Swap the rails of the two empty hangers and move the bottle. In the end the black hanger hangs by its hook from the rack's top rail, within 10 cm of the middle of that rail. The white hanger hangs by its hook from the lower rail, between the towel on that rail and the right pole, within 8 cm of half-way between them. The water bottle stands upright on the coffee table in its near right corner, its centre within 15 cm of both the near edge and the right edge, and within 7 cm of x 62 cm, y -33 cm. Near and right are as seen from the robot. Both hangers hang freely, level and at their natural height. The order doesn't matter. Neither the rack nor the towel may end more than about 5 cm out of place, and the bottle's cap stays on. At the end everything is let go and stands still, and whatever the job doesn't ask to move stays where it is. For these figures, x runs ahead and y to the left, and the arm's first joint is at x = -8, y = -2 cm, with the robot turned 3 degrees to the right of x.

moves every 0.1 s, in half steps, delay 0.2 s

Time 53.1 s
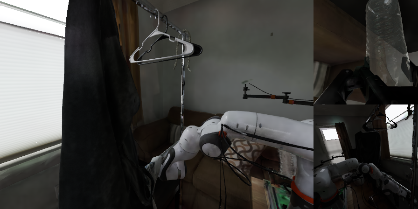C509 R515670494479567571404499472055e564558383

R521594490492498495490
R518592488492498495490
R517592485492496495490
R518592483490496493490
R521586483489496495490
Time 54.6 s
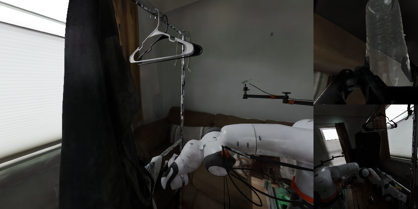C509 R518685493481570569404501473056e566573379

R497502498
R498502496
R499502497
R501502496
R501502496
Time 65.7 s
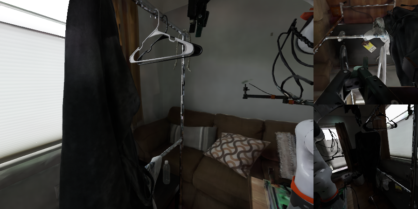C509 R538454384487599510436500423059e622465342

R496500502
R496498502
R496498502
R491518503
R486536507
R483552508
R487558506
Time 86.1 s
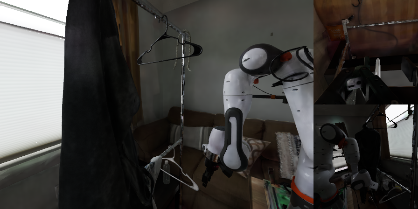C509 R569643408487599512432500426055e600480375

R497504501
R497504501
R497504501
R497504501
R499504502
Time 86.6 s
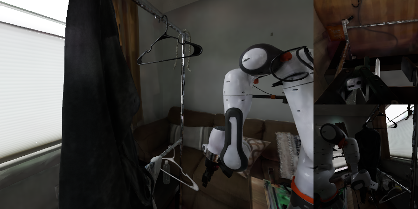C509 R569643408488599512432500427055e600480375

R499502502
R499502502
hold
hold
hold
R498502503
R498502503
R498502503
R498502503
R498500503
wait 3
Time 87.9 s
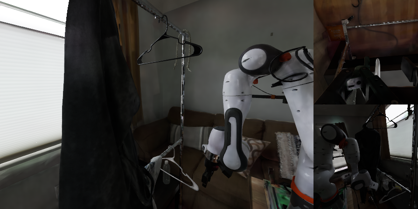C509 R569643408488599512432500427055e600480375

done
